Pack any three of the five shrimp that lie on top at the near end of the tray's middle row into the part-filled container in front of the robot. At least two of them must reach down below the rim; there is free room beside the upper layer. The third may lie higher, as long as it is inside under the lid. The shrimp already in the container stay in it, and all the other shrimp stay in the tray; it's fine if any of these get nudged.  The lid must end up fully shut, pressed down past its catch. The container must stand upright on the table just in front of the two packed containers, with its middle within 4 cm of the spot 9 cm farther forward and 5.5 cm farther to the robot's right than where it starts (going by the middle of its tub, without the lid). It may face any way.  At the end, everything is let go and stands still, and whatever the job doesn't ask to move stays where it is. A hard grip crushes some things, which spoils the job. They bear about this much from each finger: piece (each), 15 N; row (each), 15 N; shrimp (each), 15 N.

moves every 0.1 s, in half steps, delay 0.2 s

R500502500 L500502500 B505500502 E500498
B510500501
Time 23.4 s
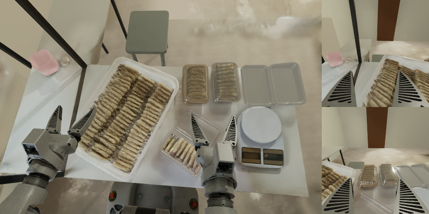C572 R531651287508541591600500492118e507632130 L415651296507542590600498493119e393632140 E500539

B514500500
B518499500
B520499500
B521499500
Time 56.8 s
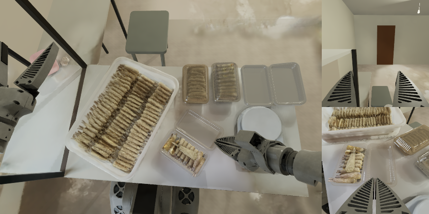C572 R542678267452582530556503583004e582574164 L416588315507511599600500493119e396631173 E500539

R517510493
hold
R502496504
R502496504
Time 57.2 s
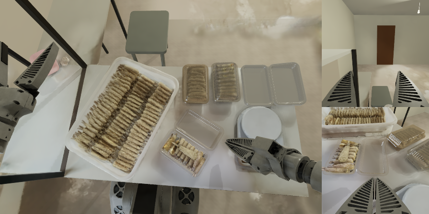C572 R549680267450579536557499582004e584578159 L416588315507511599600500493119e396631173 E500539

R502496504
R502496504
hold
hold
hold
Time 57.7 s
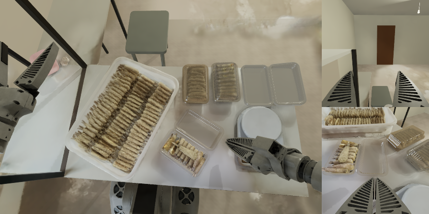C572 R550680267450579536557499582004e584578159 L416588315507511599600500493119e396631173 E500539

R500526504
R501554508
R487560513
R479552516
R469526518
R465506521
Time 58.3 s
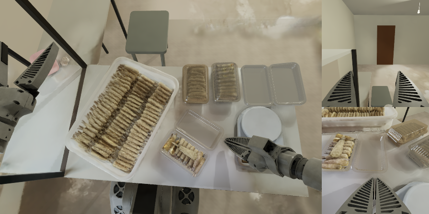C572 R550689269451579536557498582004e581582162 L417588315507511599600500493119e396631173 E500539

R477478514
R488460505496500502500
R496446498494502504500
R493440492494502504500
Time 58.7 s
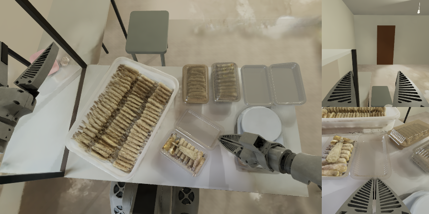C572 R545688272450579535557499582004e580583165 L417588315507511599600500493119e396631173 E500539

R485440483492502505500
R478442474490500505500
R473452464490500503500
R471460458490500503500e514486473
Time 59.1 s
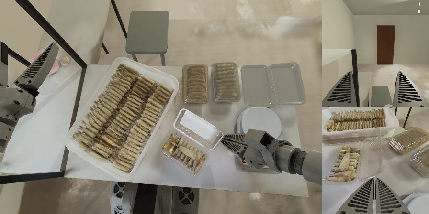C572 R543677269448579532557505582004e582577163 L416588315507511599600500493119e396631173 E500539

R468474452488500501500e512490475
R466490444486502501500
R464502445488500501500
R464510445488500501500
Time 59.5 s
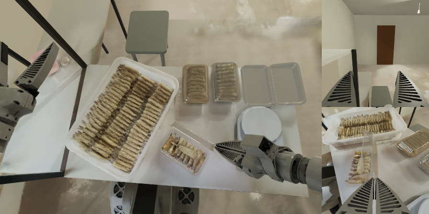C572 R536670260447581525556512582004e584574159 L416588315507511599600500493119e396631173 E500539

R464524447486500499500
R464532451486500499500
R473502456488498499500
R481472457490498499500
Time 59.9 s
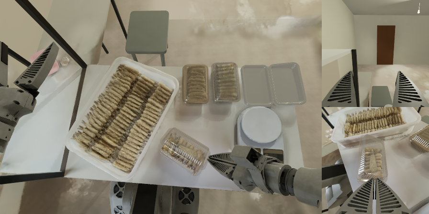C572 R530673250447583519556518581004e585573156 L416588315507511599600500493119e396631173 E500539

R463460491499500492500
R443464516507500485500
R418478534513498481500
R409496543512498479500
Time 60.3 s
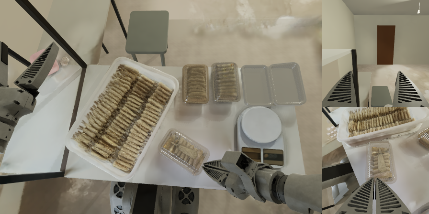C572 R524669246451586516557518580004e585571157 L417588315507511599600500493119e396631173 E500539

R416514534509496481500
R428528526507496483500
R456538507503498490500
R479542494
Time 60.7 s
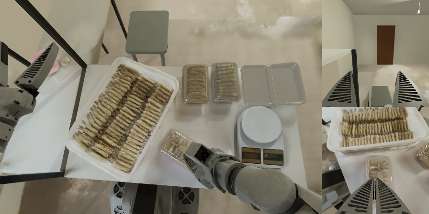C572 R508668256463590524558502581004e581568168 L417588315507511599600500493119e396631173 E500539

R493536490
R498530494
R502528494
R504526496
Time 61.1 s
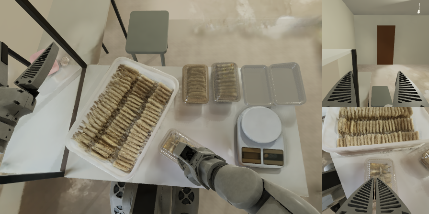C572 R504674257465590525557500582004e578570173 L416588315507511599600500493119e396631173 E500539

R504518496
R500510496
R500508496
R502506496
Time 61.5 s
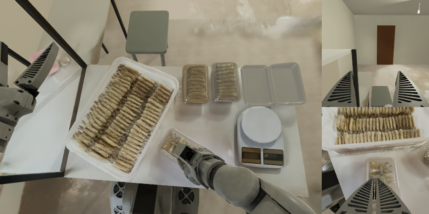C572 R504677256465590525557500582004e578571173 L416588315507511599600500493119e396631173 E500539

R502506496
R502506496
R500504498
hold
hold
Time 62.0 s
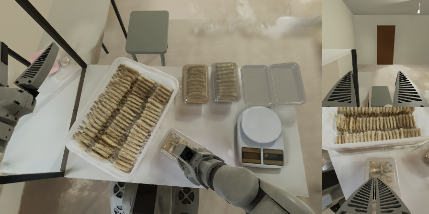C572 R504677256466591525557500582004e578571173 L416588315507511599600500493119e396631173 E500539

hold
R485488485508506493500
R472474472515512487500
R457482459519512485500
R465496461517512485500
R458508455517512487500
R463504461515510487500
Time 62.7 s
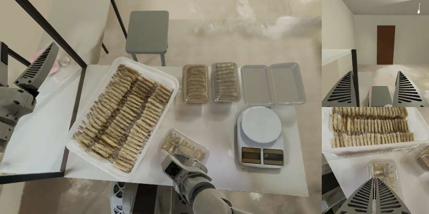C572 R499675252477590538564485575004e578572173 L416588315507511599600500493119e396631173 E500539

R465538465509506491500
R476570476506504494500
R495566492
R513546513e499528492
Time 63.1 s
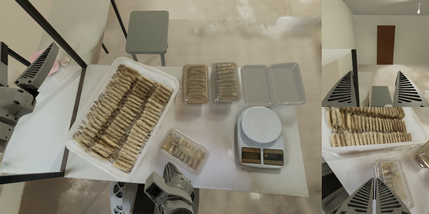C572 R494680246488587548567471568004e575577175 L416588315507511599600500493119e396631173 E500539

R528524530e507514485
R537510533
R541498539
R544494545
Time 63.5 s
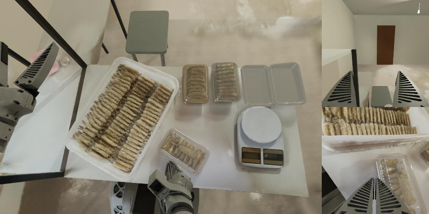C572 R496688248488587548567471568004e574582175 L416588315507511599600500493119e396631173 E500539

R544492549
R544492547
R546492547
R546494545
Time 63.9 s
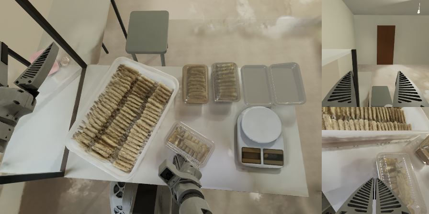C572 R503688256488587548567472569004e575581174 L416588315507511599600500493119e396631173 E500539

R543496541
R539496535
R524496522
R511496511
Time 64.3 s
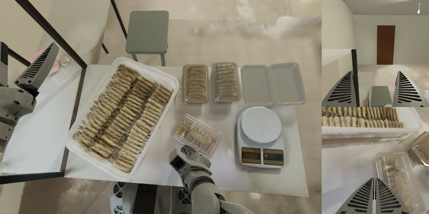C572 R511688264488587548567471569004e576580173 L416588315507511599600500493119e396631173 E500539

R504496506
R504496506
R504496506
R502498504
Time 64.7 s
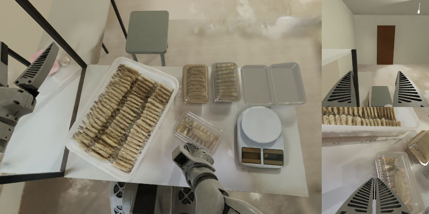C572 R513688265489587548567471568004e576579173 L416588315507511599600500493119e396631173 E500539

hold
hold
R499470482
R497440464
R496406448489500513540
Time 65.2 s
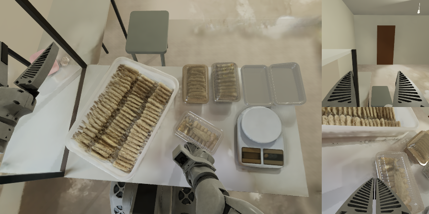C572 R513687265489587548567471568004e577578173 L416588315507511599600500493119e396631173 E500539

R500380444478498524540
R507388459478500524538
R506408471482500521520
R503450484489500511510
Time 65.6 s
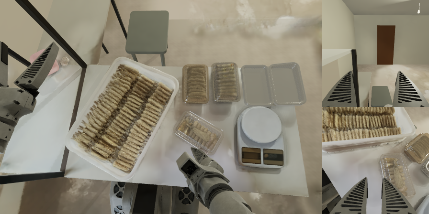C572 R512669255479590539568485571045e582571166 L416588315507511599600500493119e396631173 E500539

R504480500
R498496498
R494498496e500508500
R494498496
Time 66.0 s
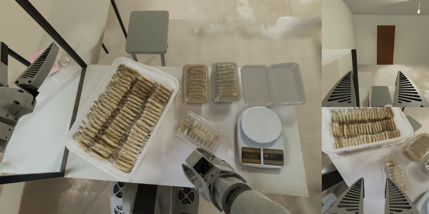C572 R514660252474591533569494572058e584567163 L416588315507511599600500493119e396631173 E500539

R497508488
R498502494
R498500496
hold
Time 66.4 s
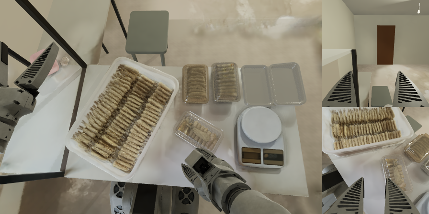C572 R513660252473590533569494572058e583567164 L416588315507511599600500493119e396631173 E500539

hold
hold
hold
hold
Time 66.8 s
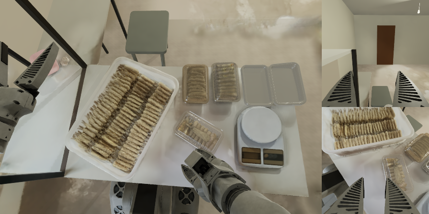C572 R513660252473591533569494572058e583568164 L416588315507511599600500493119e396631173 E500539

hold
hold
hold
hold
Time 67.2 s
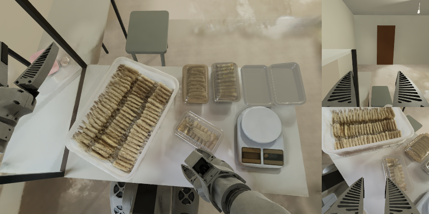C572 R513660252473591533569494572058e583568164 L416588315507511599600500493119e396631173 E500539

hold
hold
hold
hold
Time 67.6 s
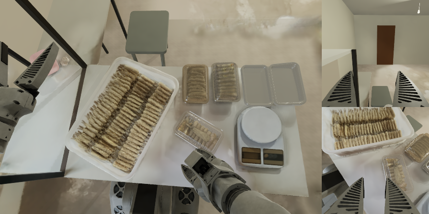C572 R513660252473591533569494572058e583568164 L416588315507511599600500493119e396631173 E500539

hold
hold
hold
hold
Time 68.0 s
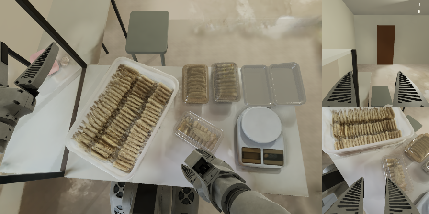C572 R513660252473591533569494572058e583568164 L416588315507511599600500493119e396631173 E500539

done
